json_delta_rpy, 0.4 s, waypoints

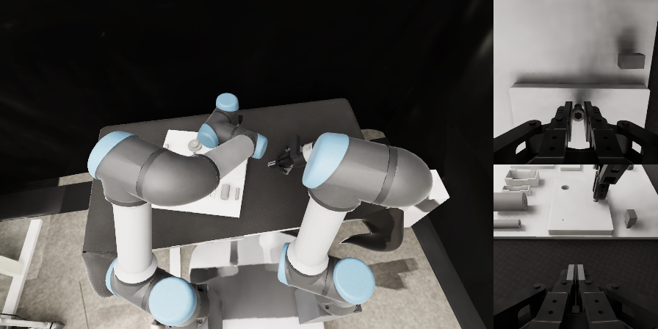R 479 -103 70, 18 77 -62, 98 -22 0, 1. L 562 69 52, -7 6 -100, -23 -97 -4, 12. Camera -118 43 1085, 51 -3 -86, -10 -99 -2

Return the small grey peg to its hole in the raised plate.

{"right": {"position": {"x": 0.0, "y": -0.3, "z": 0.1}, "grip": 0.00}, "left": {"position": {"x": -2.7, "y": 1.3, "z": -0.1}, "rotation": {"roll": -2.7, "pitch": -4.2, "yaw": 0.1}, "grip": 0.00}}
